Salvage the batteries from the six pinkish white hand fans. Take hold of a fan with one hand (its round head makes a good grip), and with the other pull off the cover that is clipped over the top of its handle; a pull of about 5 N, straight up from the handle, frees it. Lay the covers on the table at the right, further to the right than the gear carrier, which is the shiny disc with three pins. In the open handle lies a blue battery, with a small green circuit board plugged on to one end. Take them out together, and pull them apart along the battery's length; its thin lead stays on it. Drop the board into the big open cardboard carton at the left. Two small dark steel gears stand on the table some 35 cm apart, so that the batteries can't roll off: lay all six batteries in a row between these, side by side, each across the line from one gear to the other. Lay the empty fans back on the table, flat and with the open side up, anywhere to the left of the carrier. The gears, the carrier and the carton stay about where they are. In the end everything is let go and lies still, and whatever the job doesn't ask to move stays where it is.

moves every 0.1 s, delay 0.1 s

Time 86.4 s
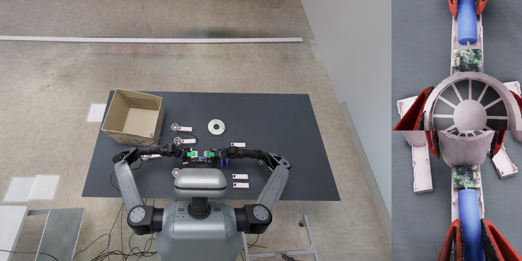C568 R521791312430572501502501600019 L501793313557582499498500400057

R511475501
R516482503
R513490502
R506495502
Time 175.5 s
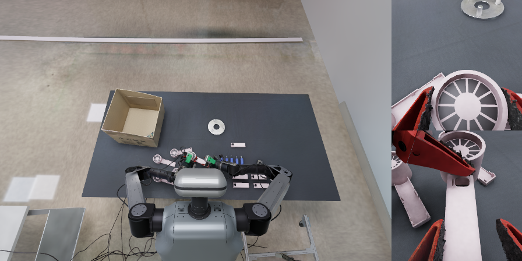C568 R518791307425556536543499591048 L499789318536556575590501457057

R497507498
R497504498
R497502497
R498501497499499501460
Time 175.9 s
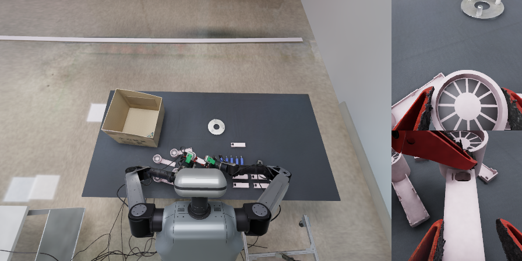C568 R517793307425556535542499591048 L499789318536556575590501457057

R498501497499499501460
R500502500500501499468
R500502500500501499469
R501502501500500499469
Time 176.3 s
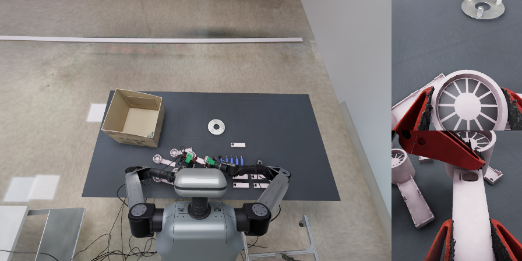C568 R516793306424555534541501591032 L499789319535556575590501457057

R501501501500500500469
hold
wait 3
L501499500500500499525
L501500500500500499525
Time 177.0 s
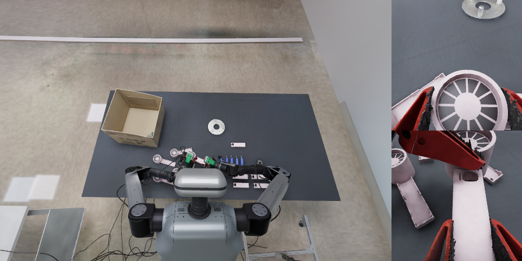C568 R516793306424555534541501591032 L499789319535556575590501457059

L500500500500500500520
R496496496 L497502501
R495495495 L498501501
R496496497
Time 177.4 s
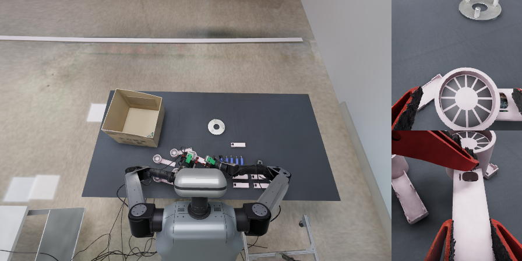C568 R518794307425556535543500590032 L500788318537555575590500456081

R497498498
R498499499 L499501501499503502500
R498499499 L500500500498507503500
R498499499 L500498501496514504500
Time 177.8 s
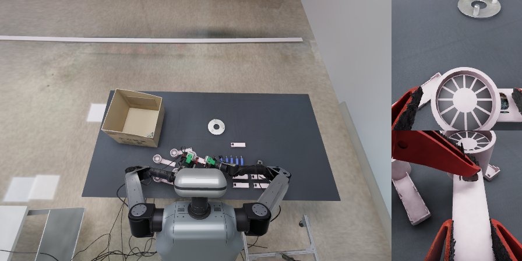C568 R517794307425556535542500591032 L500789318538557573588501453081

L497497502495519504500
L494494506495523506500
L493494507495525507500
L495494508496525507500
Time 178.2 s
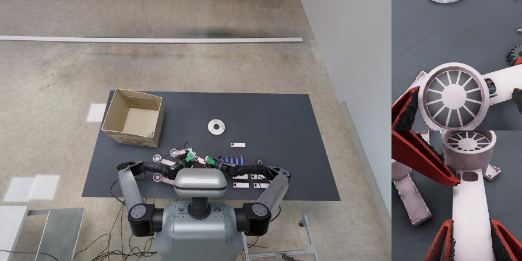C568 R517794306425556535542500591032 L501790315555568548566501425081

L495495508496525507500
L496497508497524507500
L497498508497524507500
L497502507498521507500
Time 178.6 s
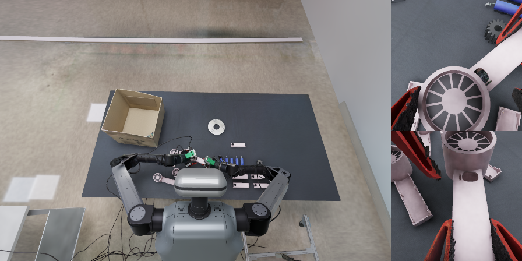C568 R517794306425556535542501591032 L501790314560576524536501407081

L499503508499517507500
L502505504499513505500
L504506503499510503500
L502507501500506502500
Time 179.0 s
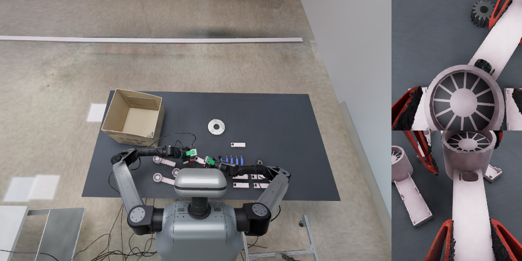C568 R517794306424556534542501591032 L500792315558581508512501401081

L501506502500503501500
L501504500
L500502500
L501501499499500500460
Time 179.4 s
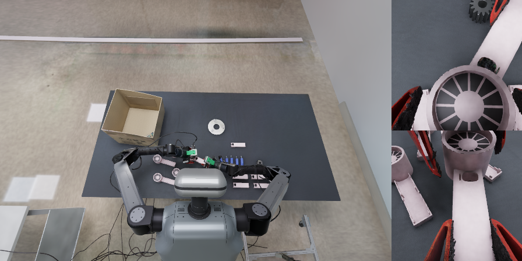C568 R517794306424556534542501591032 L500793316557582506508502400081

L501501499500500500460
L501501500500500500460
L501501499499500500460
L500501499500500500460
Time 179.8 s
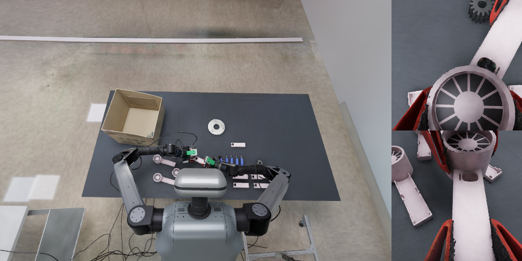C568 R517794306424556534542501591032 L500794316556582506508501400058

L500501499500500500460
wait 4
R500498500504500498490
R500496500508500496490
R499494499511500495490
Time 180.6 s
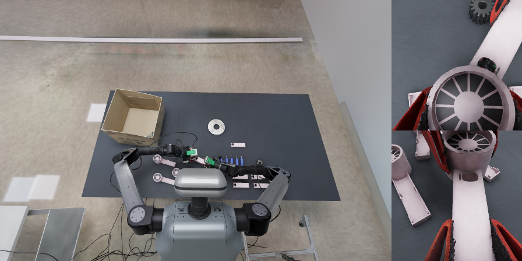C568 R517793306426556536542497591032 L501793316557582506508502400058

R498493499512500495490
R498491499508499497490 L498502500
R499494497 L502498501
R500492498 L503496502
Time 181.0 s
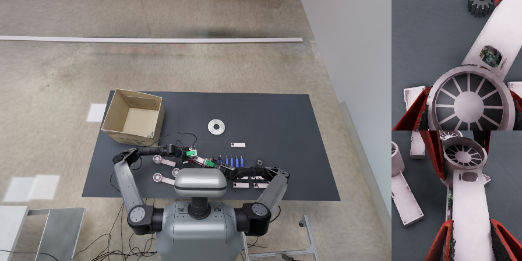C568 R517790306429555543541483589032 L499795316555583505508500400058

R501488498 L502496502
R505484497 L501497503
R508483497 L501498502
R508491498 L500499502
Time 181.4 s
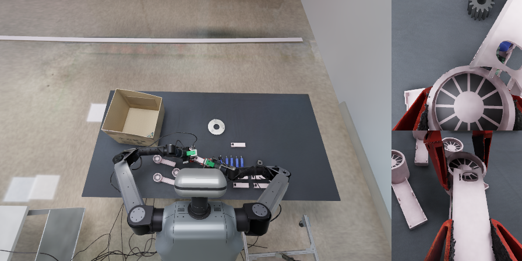C568 R517784305428554543540482590032 L500795316556583505508500400058

R505499499
R503504499
R503504499
R503504499
R503504499
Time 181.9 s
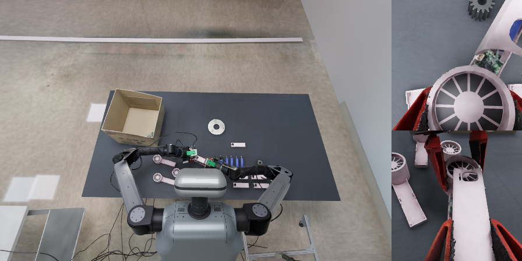C568 R518782305428554543540482590032 L500794316556583505508501400058

R502503499
R501502499
hold
hold
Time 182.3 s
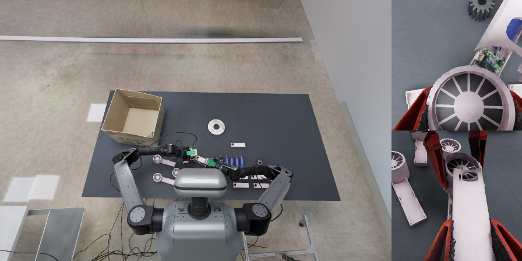C568 R519783305429555543541482590032 L500794316556583505508501400058

hold
R511501496
R521500492
R539503500499502501490
R551504510499503501490
R558508530498505499490
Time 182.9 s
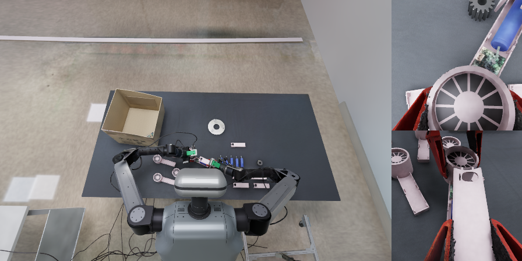C568 R527782304427554542541485590032 L500794316556583505508501400058

R556510544498505499490
R551507553499505500490
R549506553499505500490
R548505554499506501490
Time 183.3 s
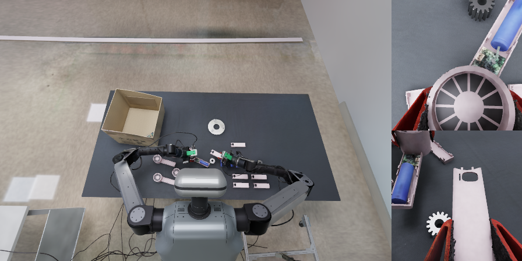C568 R550787321429555543546490588032 L500794316556583505508501400058

R547505554498506501490
R546505553498505501490
R544504553498506503490
R542505554497506503490
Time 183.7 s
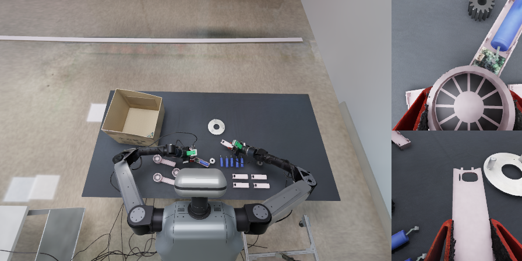C568 R567790337431556545550492586032 L500794316556583505508501400058

R542506555497506503490
R536516549497505503490
R529527541497504502490
R513535526497503502490
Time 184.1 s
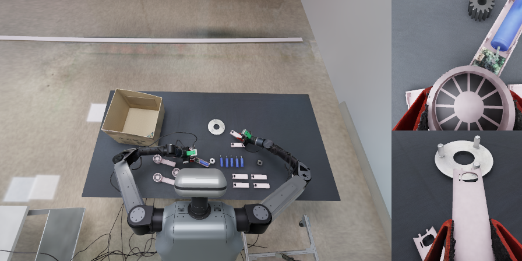C568 R586794357433555549557497582032 L500794316556583505508501400058

R501540512498502502490
R495536502
R494529499
R495518499
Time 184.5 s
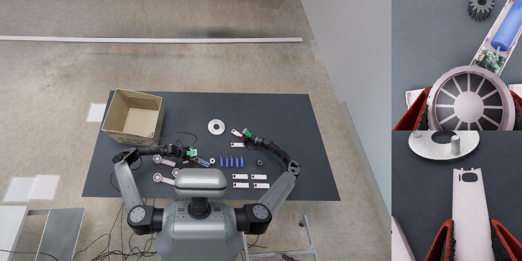C568 R589807362433555550559499581032 L500794316556583505508501400058

R496511500
R497506500499499500514
R497503500500500499511
R497502500500500499509
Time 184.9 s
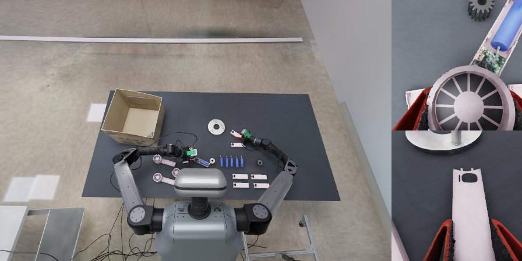C568 R589810362433555549559500581037 L500794316556583505508501400058

R497501499
R498501499
hold
hold
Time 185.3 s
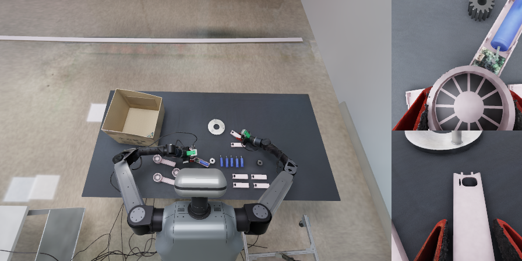C568 R588811362433556549559500581042 L500794316556583505508501400058

hold
hold
hold
R500488500
R500476500
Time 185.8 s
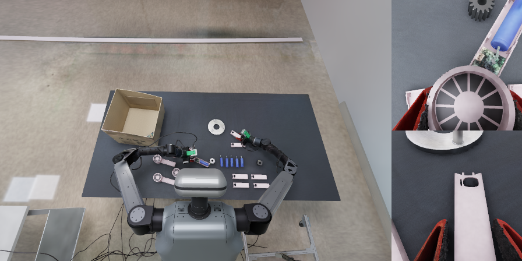C568 R587811362433556549559500581042 L500794316556583505508501400058

R499457496501499499500
R499443494501498498500
R487449476501497497490
R477462461501497496490
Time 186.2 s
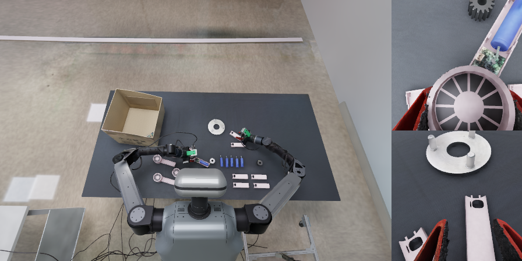C568 R584796358433558546558502582040 L500794316556583505508501400058

R467479448500495497495
R465489446500495497500
R463494444500495497500
R462495442500495496500
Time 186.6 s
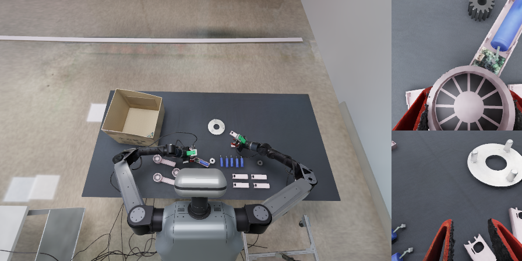C568 R567787336433561542553500584033 L500794316556583505508501400058

R462496443499495496500
R461496443499495497500
R460496443498495497500
R459496443498495497500
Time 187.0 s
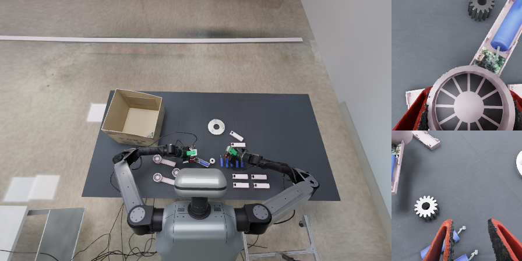C568 R553785317434565538550499587033 L500794316556583505508501400058

R450496455499495498500
R441497466498494498500
R441497486498494499500
R444497501499495500500
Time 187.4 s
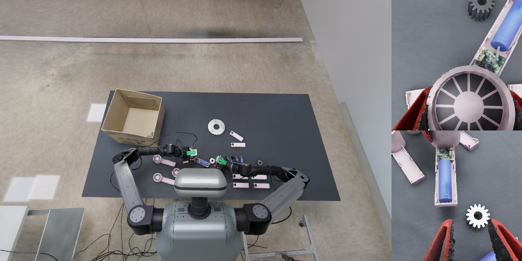C568 R535785302436570533546500589033 L500794316556583505508501400058

R459498509500497499500
R468497510500497499500
R484499507
R494499504
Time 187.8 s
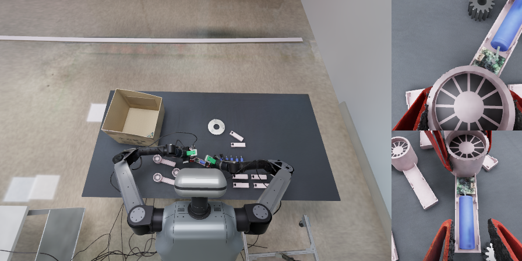C568 R520784304435570529541500591033 L500794316556583505508501400058

hold
R501501502
R501501502
R501501502
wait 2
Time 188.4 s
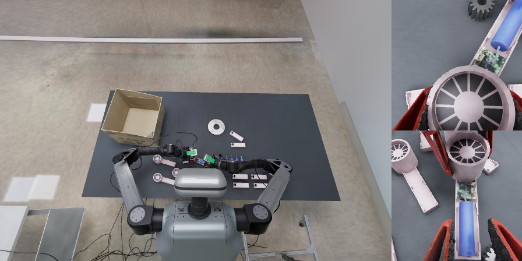C568 R520784304435571529541500591033 L500794316556583505508501400058

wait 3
R498508501
R497516502
R496522500
R496525498
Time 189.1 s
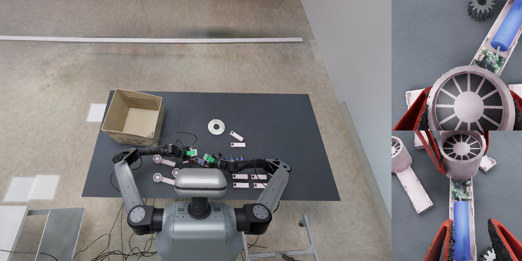C568 R520788306436571530542500591033 L500794316556583505508501400058

R498521498
R499515498
R499509498500500501493
R499507498500500501493
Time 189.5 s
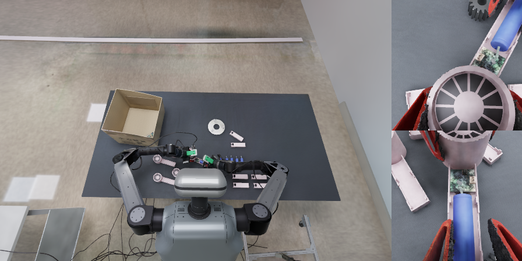C568 R519795306436571530542500591032 L500794316556583505508501400058

R499504498
hold
R500501499500499500474
R500501499500499500474
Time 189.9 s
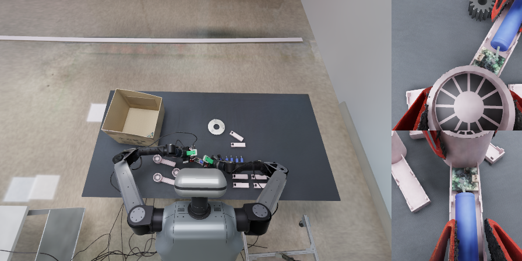C568 R519796306435570529542501591023 L500794316556583505508501400058

R501501500501500500482
R500501500501500500482
R500501499500500500482
R501498499
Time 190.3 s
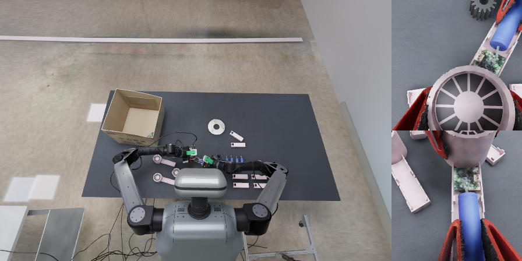C568 R518796306435570530542500591019 L500795316556583506508501400058

R501495500
R500491500
R500489499
R502480498
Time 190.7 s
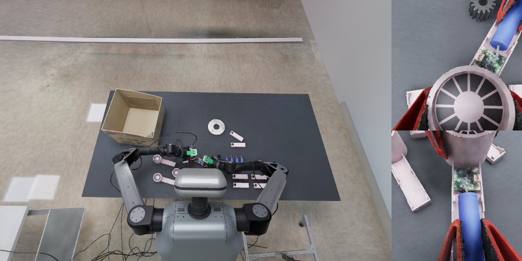C568 R519795305436571529542500591019 L500794316556583505508501400058

R504473498
R509475497
R513482497
R510491498
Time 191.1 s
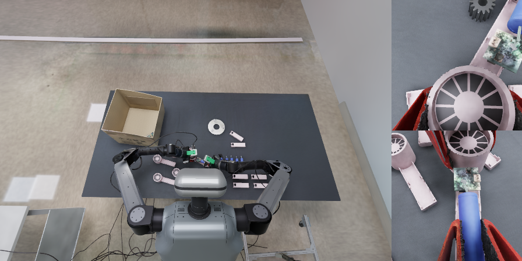C568 R521787304435571529541501591019 L500794316556583505508501400058

R504495500
R501496500
R499496499
R500498500
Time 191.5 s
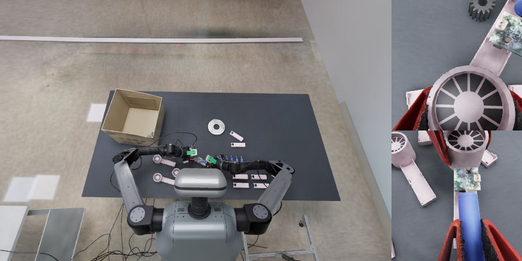C568 R523786303436571529542500591019 L500794316556583505508501400058

hold
hold
L497500509500499500490
L494499518500497500490
L491499531500488500490
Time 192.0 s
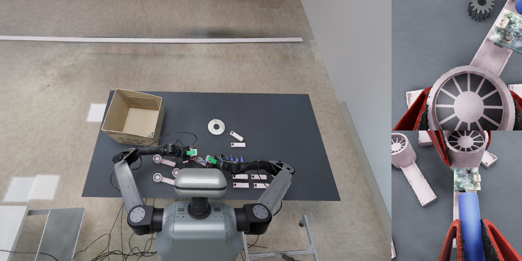C568 R523786303436571529542500591019 L500794317556583505508500400058

L490499537501481500490
L488499541502478500490
L487499543501476500490
L487500544501475500490
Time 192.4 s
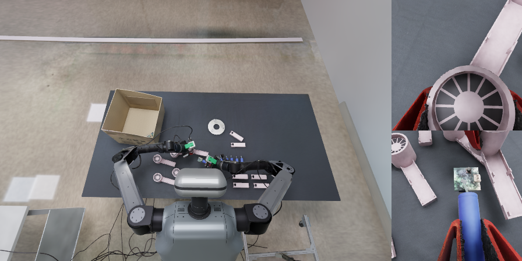C568 R523786303436571529542500591019 L496794331553583520535500406058

L488499543502476500490
L491506538501478500490
L492512535501480501490
L496523523501489501490
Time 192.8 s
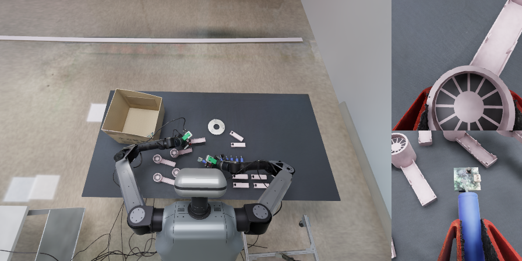C568 R523786303436571529542500591019 L491795348543582538565501424058

L500533511
L502533502
L501527498
L503517497
